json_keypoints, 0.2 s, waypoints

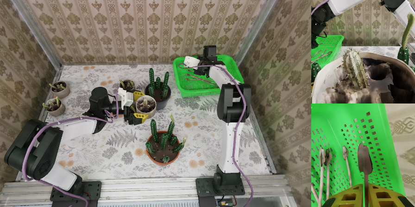R 633 -285 105, 73 9 -68, 68 -26 69, 4. L 287 10 218, 6 -100 -5, -100 -6 -1, 83. Camera -91 -12 840, 54 -3 -84, -3 -100 2
{"right": {"points": [545.8, -295.2, 187.1, 624.9, -281.6, 97.1, 640.9, -287.8, 113.2]}, "left": {"points": [280.0, 129.7, 224.0, 235.9, 6.9, 217.8, 339.0, 13.3, 218.6]}}

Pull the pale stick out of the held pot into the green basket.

{"right": {"points": [544.6, -302.7, 161.7, 618.4, -291.2, 67.2, 632.9, -296.5, 80.0]}, "left": {"points": [280.0, 129.7, 224.1, 241.3, 7.2, 218.0, 333.6, 12.9, 218.7]}}
